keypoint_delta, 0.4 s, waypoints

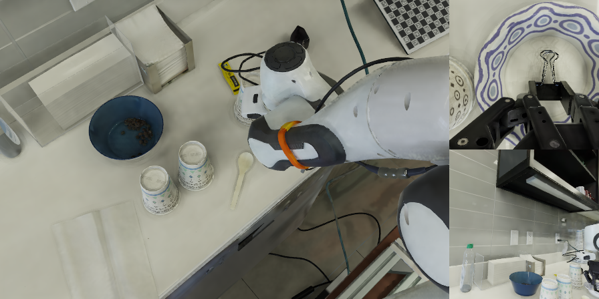R 150 860 455, 15 99 7, 62 -3 -78, 32. Camera 882, 0 89 45, 100 0 0

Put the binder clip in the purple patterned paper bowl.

R502503497519498483478501531
